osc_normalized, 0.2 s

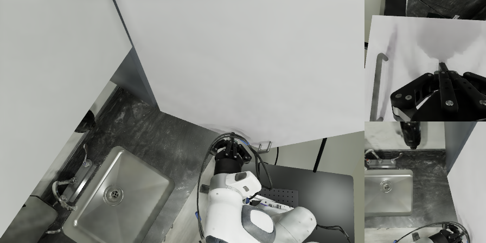R 296 -345 579, -17 -80 -58, 98 -22 1, 0. Camera 447 -248 1410, 1 -16 -99, -100 -7 0

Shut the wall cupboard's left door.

[-0.041, -0.252, -0.002, 0.008, -0.008, 0.144, 1.00]
